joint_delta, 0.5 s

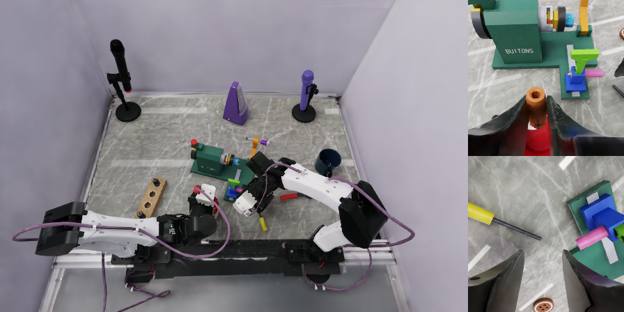R joints 44 85 54 -51 -23 -92, 180 -93 81, -16 37 -92, 68 71 17, 46. L joints -85 64 27 1 -65 -29, 165 74 154, 94 -25 -24, -27 -96 -4, 22. Camera -165 17 978, 51 -4 -86, -2 -100 3

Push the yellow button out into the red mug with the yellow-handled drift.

R651416401480660422499 L500500500500500500478
